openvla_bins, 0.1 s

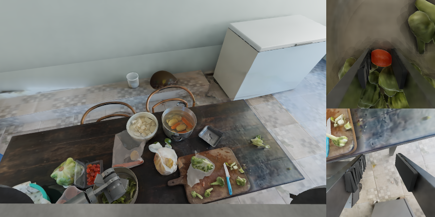R 654 429 756, -13 19 97, 99 8 12, 44. L -286 470 917, -14 61 78, 98 20 2, 27. Base. Camera 1028, 0 -63 -77

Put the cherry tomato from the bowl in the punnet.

128 128 128 128 128 128 118 128 122 121 128 128 128 55 128 128 128
